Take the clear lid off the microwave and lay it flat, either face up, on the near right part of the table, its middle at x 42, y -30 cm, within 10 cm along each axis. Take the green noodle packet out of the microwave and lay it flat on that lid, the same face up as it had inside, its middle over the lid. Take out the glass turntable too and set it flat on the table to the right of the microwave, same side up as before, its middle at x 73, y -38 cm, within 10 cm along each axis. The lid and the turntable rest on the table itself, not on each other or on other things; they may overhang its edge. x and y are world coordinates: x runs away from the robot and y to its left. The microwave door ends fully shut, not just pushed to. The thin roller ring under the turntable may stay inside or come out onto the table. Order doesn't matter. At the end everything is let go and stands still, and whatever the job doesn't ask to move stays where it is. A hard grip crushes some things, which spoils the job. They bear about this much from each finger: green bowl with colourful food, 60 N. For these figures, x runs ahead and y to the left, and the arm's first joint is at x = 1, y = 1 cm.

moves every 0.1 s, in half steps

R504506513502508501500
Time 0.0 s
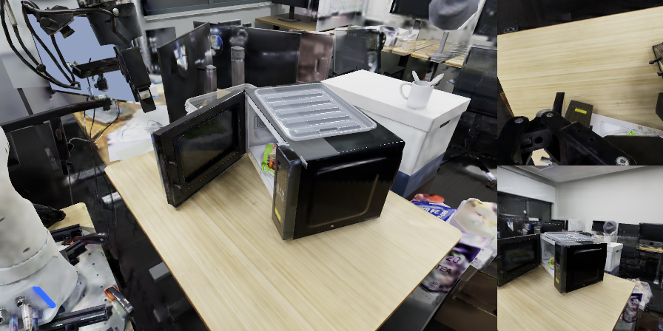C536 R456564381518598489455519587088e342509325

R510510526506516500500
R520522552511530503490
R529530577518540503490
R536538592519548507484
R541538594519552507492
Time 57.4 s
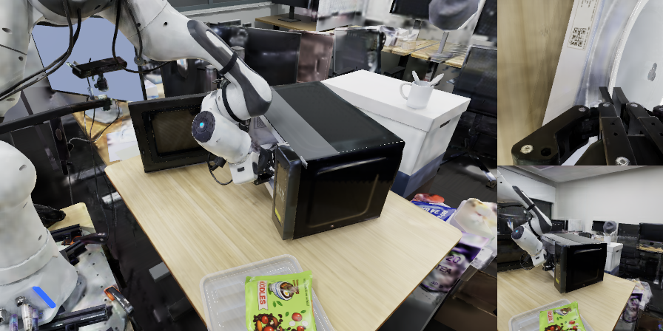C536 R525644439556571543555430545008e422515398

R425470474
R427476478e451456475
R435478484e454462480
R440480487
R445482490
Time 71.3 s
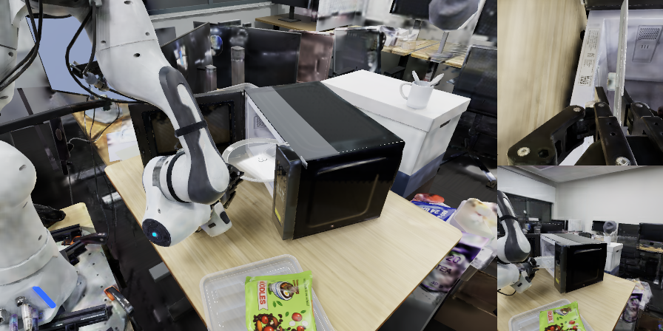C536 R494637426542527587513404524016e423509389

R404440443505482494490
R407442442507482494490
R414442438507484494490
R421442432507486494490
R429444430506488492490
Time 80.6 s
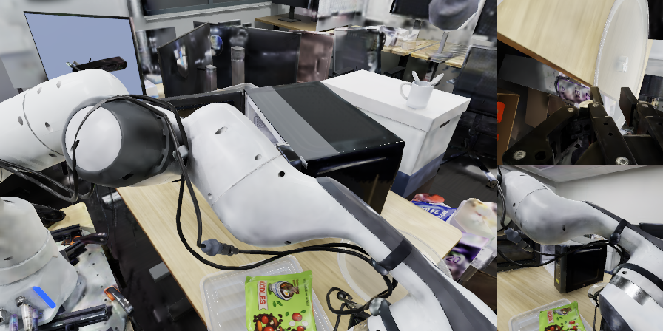C536 R574647330529555578518416552025e467556339

R484498503
R490496501
R492498502
R496500501
hold
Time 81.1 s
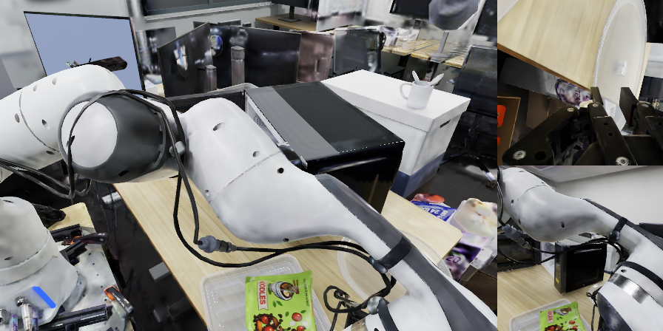C536 R572647330528555579519416551025e467555339

hold
hold
hold
R490494509498502501500
R480486516497504503500
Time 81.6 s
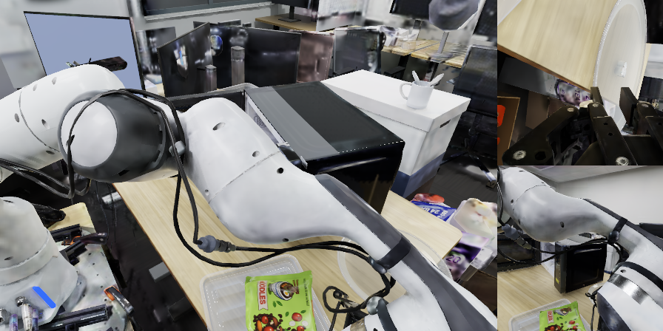C536 R571647330528555579519416551025e467553340

R462472532493510506500
R446460543490516507500
R436452551486520508500
R428446553484522509500
R424444552484524509500
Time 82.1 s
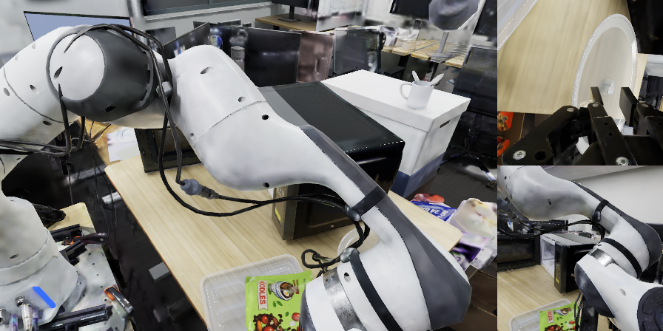C536 R563640339530559575527419553025e462538352

R423444548484526509500
R423444544486526510490
R425444543486528510490e404380548
R429442540488528510490e398386535
R432436539488528510500
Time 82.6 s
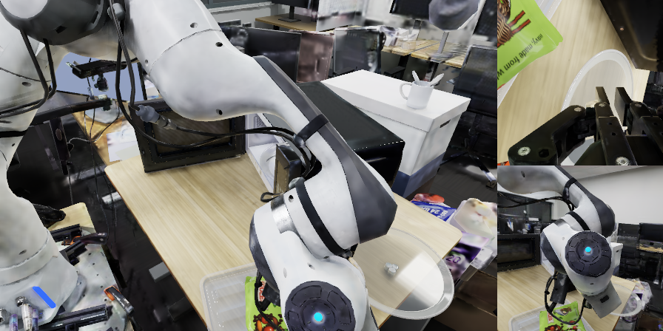C536 R549633350535567566537426556015e448518363

R432432539488528510500
R436430536488528510500
R438428537488530510500
R440426537490530509500
R442424536492530507500
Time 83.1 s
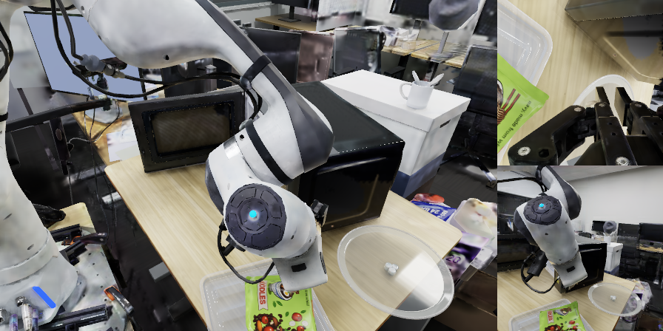C536 R535625360537575555549434557015e428503364

R444422536492530507500
R443420534493530506500
R446418535495530504500
R448416536495530504494
R448416536497530503494
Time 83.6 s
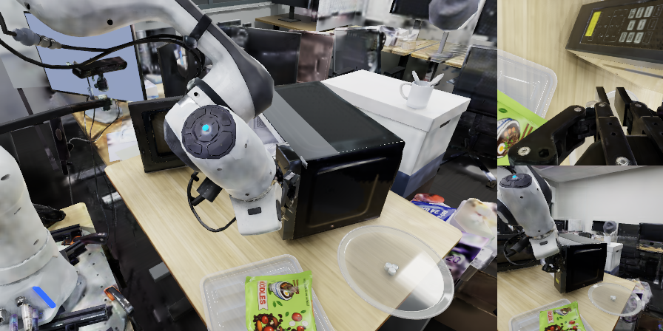C536 R522617370536583543561444556012e408493353

R451414540498530501494
R453412539498532499500
R455414532498532499500
R456416528496534501500
R459420523496534501500
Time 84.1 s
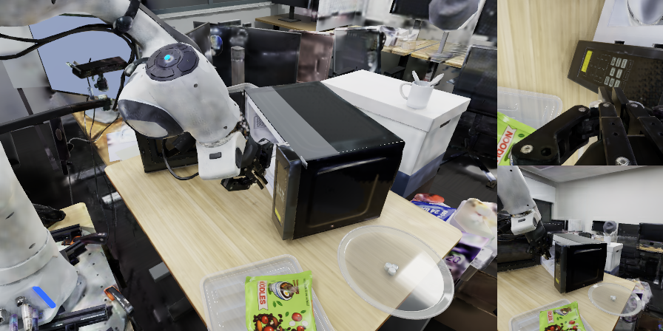C536 R509606382537587534569450552008e389491342

R458422521494534502500
R457426523494534502500
R455430530495532506500
R454432535497530505500
R455432539497530505500
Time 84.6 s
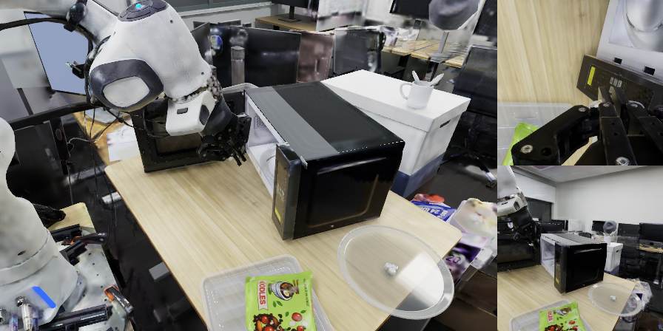C536 R497598391537590523577457547008e372492345

R459436546497528505500
R462440553497526505500
R465444558500524506500
R472450567500520506500
R479452575502518506500
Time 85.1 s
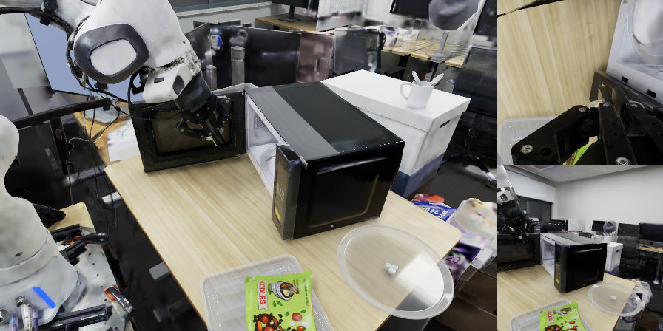C536 R485593403534593516582463543008e361495348

R485454582501516504500
R487458589502516506500
R488460593504514505500
R490462597504514505500
R493464602504512507500
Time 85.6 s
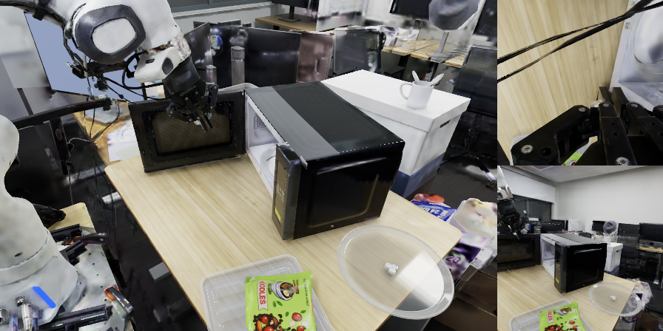C536 R477591417532594512584466542008e358496351

R492466607505512509500
R494470612505510509500
R496474618505510511500
R495478621505510511500
R495478623506510513500
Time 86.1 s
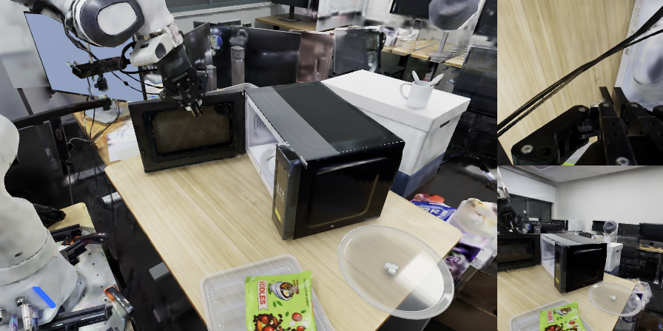C536 R469590432530595509585469543008e360496355

R496478625506512513500
R496476625506512513500
R496476626506510513500
R494476627506510513500
R492476628507510515500
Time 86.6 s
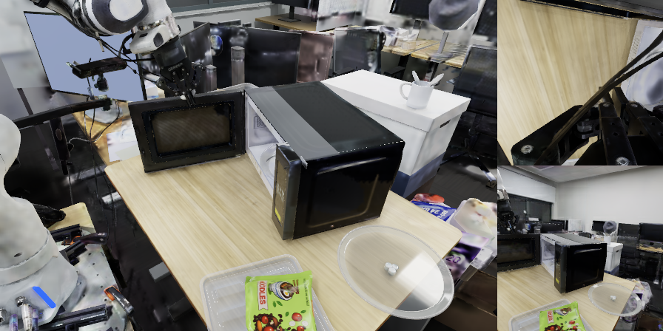C536 R462590448526596506586473544008e367494360

R492476628508512514500
R491476630508512514500
R492476632509512516500
R490476633507510517500
R490480633507510517500
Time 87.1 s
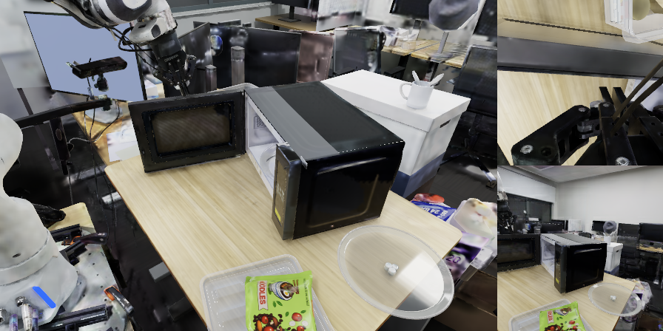C536 R455590465524597504587477544008e377493365

R490484633510512518500
R501484606512512517500
R508502589511512516500
R516516573510512514500
R515524564510512512500
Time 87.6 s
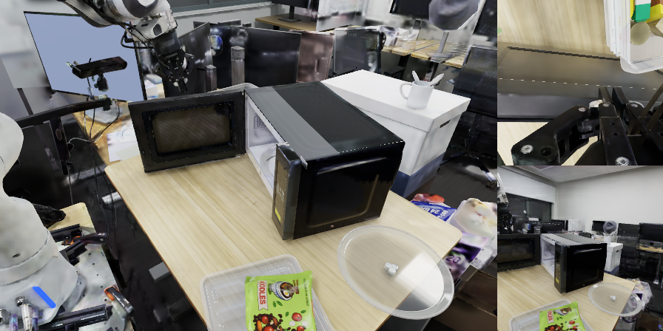C536 R451593476521598503587480545008e390493369

R513514559512512511500
R515510558514512511500
R518510553514512511500
R517510551513512509500
R517508551513512509500
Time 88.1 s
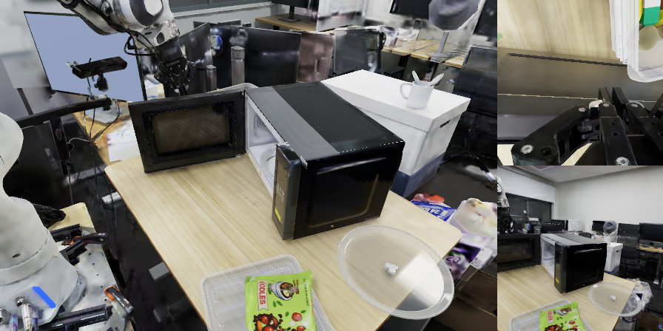C536 R451599477519598501588482545008e397494371

R517508549515512508500
R517506549515512508500
R518506547514512506500
R518508545514514506500
R517504543514514506500
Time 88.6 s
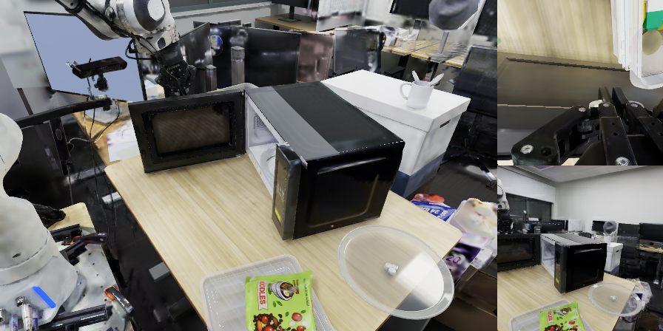C536 R450602479519598502588483545008e400494372

R519500542512514507500
R520496540512512507500
R520492540512512507500
R520490540514512506500
R520490540514512506500
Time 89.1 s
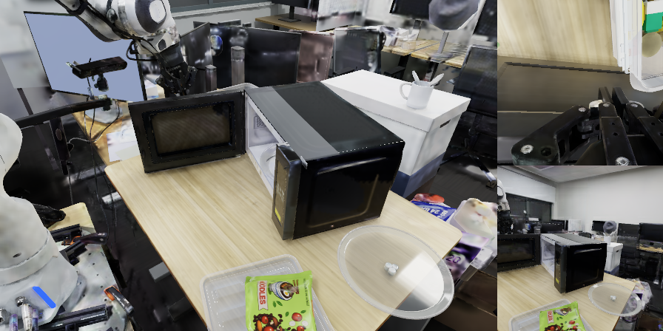C536 R451602480518598503588482543008e401495372

R519492534511510507500
R512494528508508506500
R506496519504504505500
R499498511
R496498501
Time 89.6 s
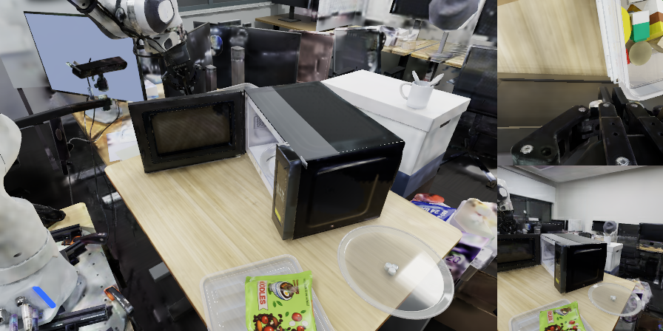C536 R453602484515599507591483539008e406496374

R496498495
R498496492
R500496492
R501496489
R503496489
R503496489
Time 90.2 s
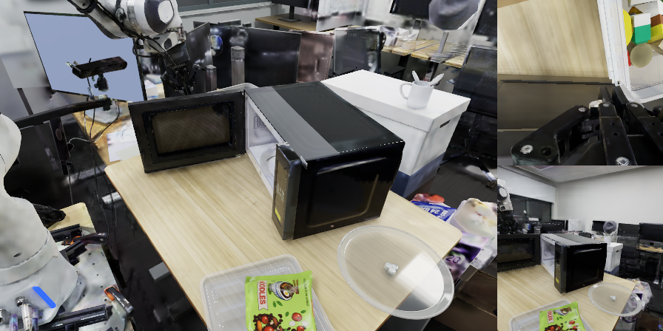C536 R453602485515599507591484539008e406496374

R502496491
R502496491
R502494493
R502496493
R501496496
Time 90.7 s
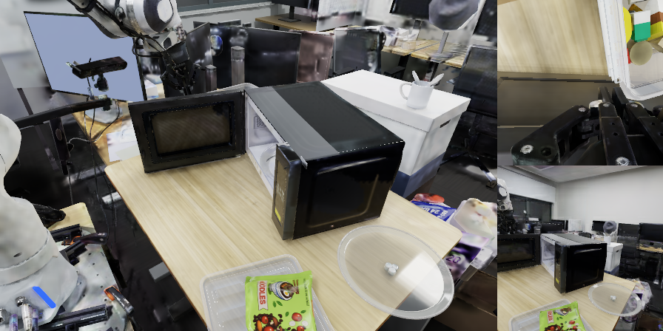C536 R453601484516599506590483539008e405496373

R502500480
R505504467
R511506438502500499500
R513506417
R515502404506498498500
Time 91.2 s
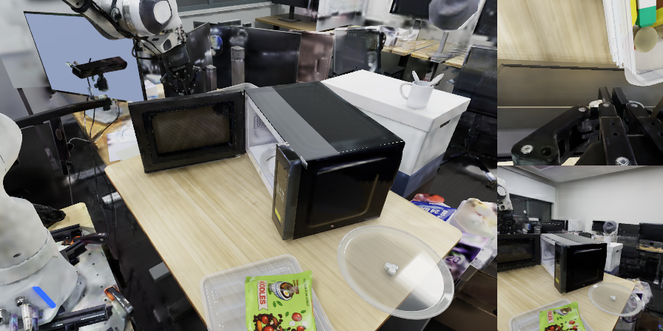C536 R454602477515599505591484539008e399494371

R519500396507500494500
R522500391505500490500
R523502391507500488500
R527504394509498487500
R528504398511498486500
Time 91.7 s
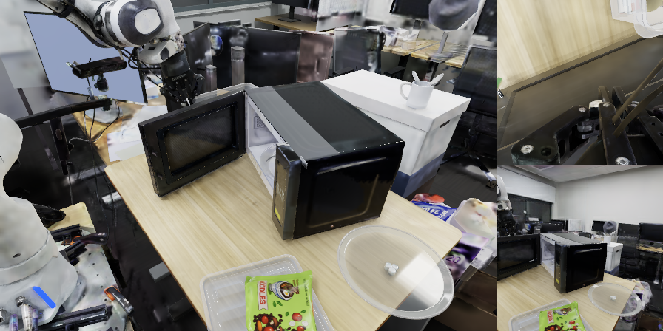C536 R460602458521598506590478538008e382492365

R527504402511498486500
R531504407512498486500
R534504412512496484500
R537504416512496484500
R543504420514496483500
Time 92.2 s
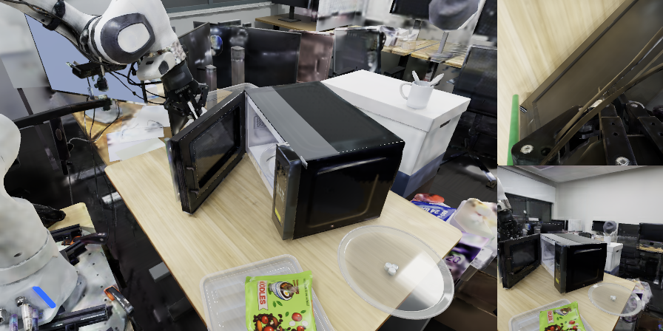C536 R468602441530595510587468537008e371493360

R548504423513496481500
R551504426513496481500
R556504431513496481500
R561504433513496479500
R566504434513498479500
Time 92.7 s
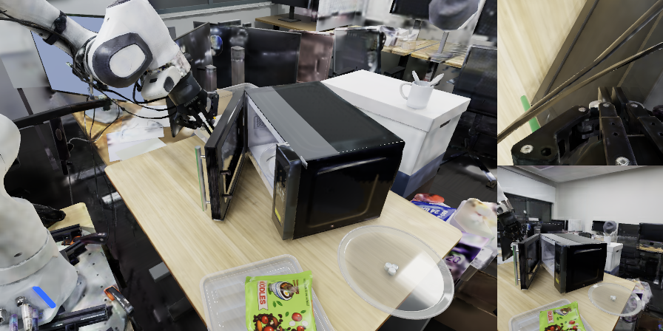C536 R479602427542589516582455535008e368493357

R572506432512498478500
R576506433511498480500
R578510435511498480500
R579514443509498483500
R579520449510498484500
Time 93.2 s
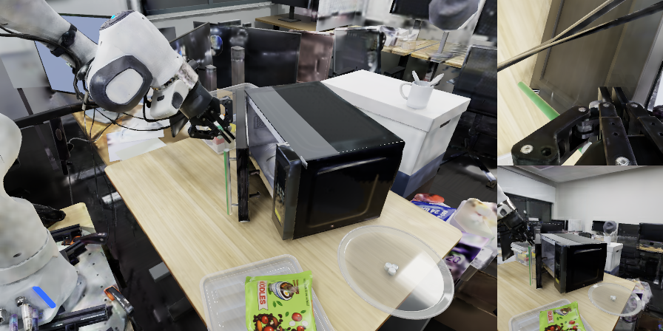C536 R493599415554581522575442532008e372492356

R568526469507498489500
R555528488505498494500
R545526505
R544520516
R549514517
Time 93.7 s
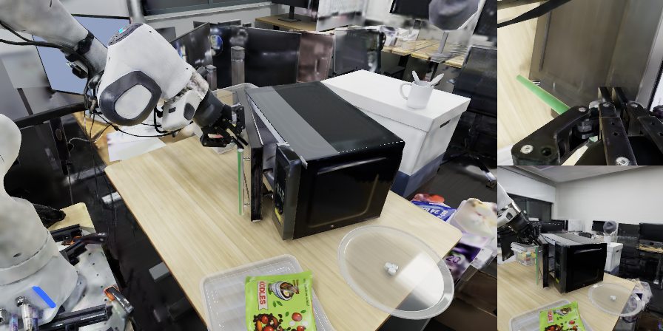C536 R500601411557579523572438531008e380491357

R552514514
R551516510
R547518509
R540518509
R538518509
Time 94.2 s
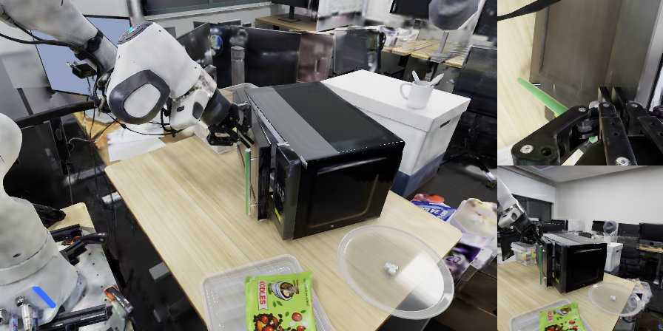C536 R503601412557579523572439531008e384491358

R540516509
R543514510
R545514511
R547514511
R552514514
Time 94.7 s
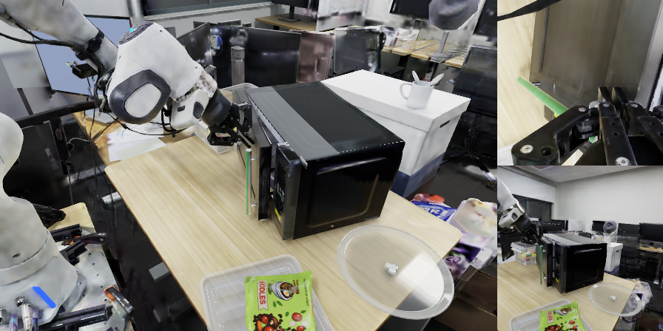C536 R503601412557579523572439532008e384491358

R555514515
R559514516
R562514517
R560514518
R557514516
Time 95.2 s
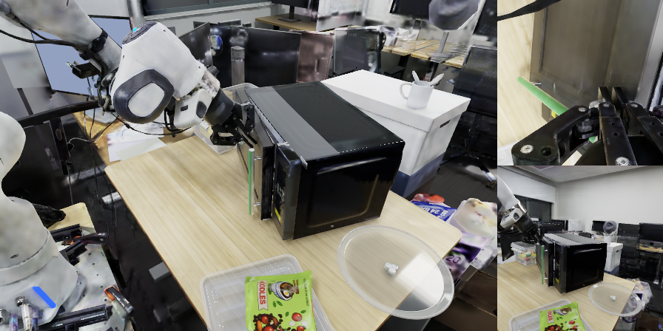C536 R505601412557579523572439532008e386491359

R553514515
R548514515
R544514514
R539514513
R531516512
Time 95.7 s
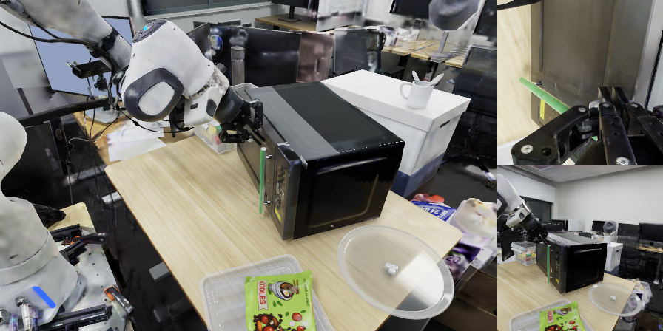C536 R511600414558578523571438532008e389491360

R512524507
R500500500500500500500
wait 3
R488492495
R477484492
R447456483
R419426474
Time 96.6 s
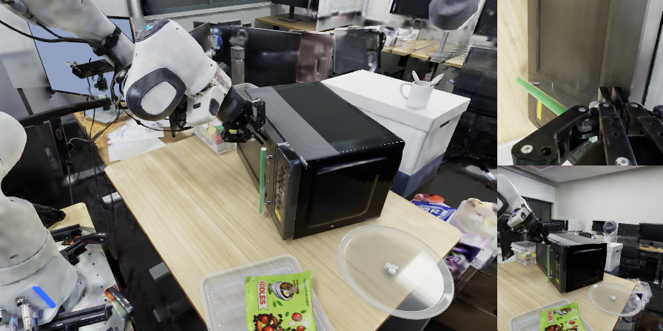C536 R511598414558578524571437532008e388491360

R400402467500500500540
R384394462499500502540
R395428463499502502540
R414466465499502502540
R434502470499502504540
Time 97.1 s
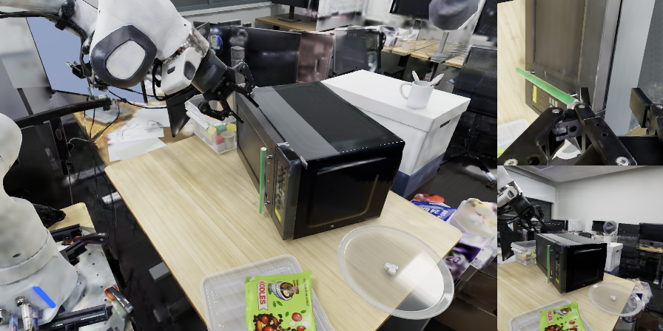C536 R502580411560576524569435532051e367493353

R451524477500502506540
R459530483500502508531
R462526486500502508519
R466518490502502506507
R474506491
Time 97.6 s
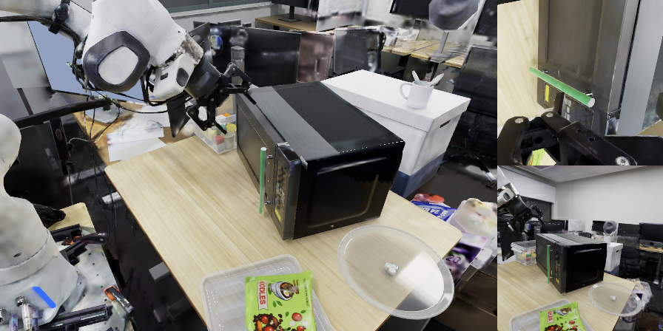C536 R498584410558578523571438532088e364494352

R481498493
R490494495
R496494499
hold
R505500503
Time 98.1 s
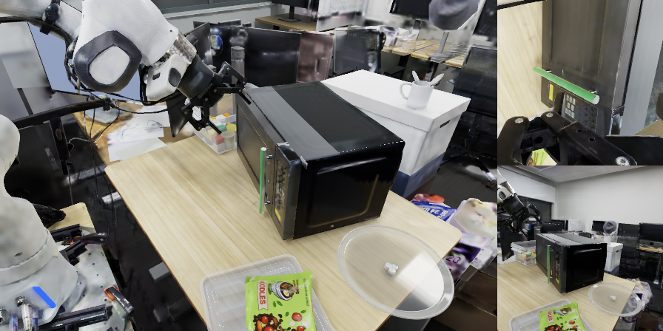C536 R496583408558578524571437531088e361495350

R505504503
R505504503
R505504503
R505504503
R505504503
R505504503
R505504503
R505504503
R505504503
R505504503
R505502503
R505498503
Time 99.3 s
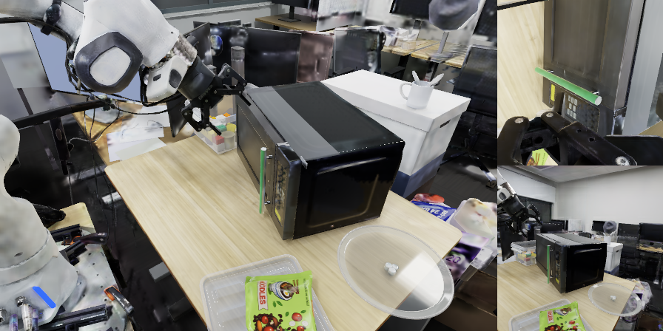C536 R496584408558578523572438531088e361495350

R505496503
R505494503
R507494502
R504496501
R504498501
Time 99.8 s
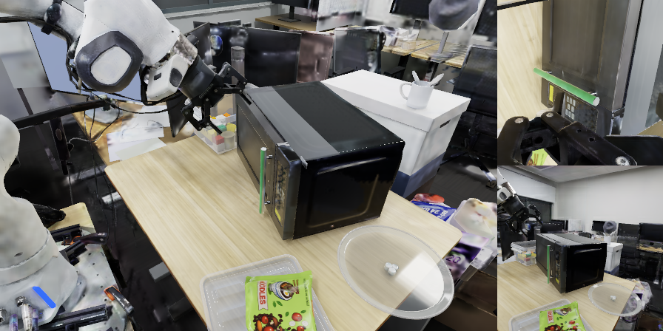C536 R496583409558578524572438531088e362495350

done
